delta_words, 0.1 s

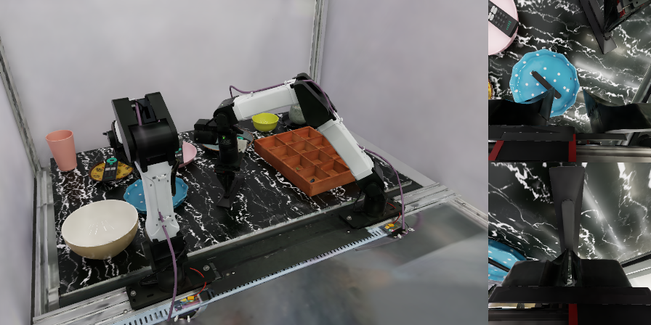R -50 664 976, 5 99 14, 97 -1 -26, 3. L -230 623 923, 49 70 51, 74 -1 -68, 61. Camera 705, 0 51 86, 100 0 0

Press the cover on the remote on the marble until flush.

R right 3 down 11 away 1 tipright 1 L tipaway 0 open 1
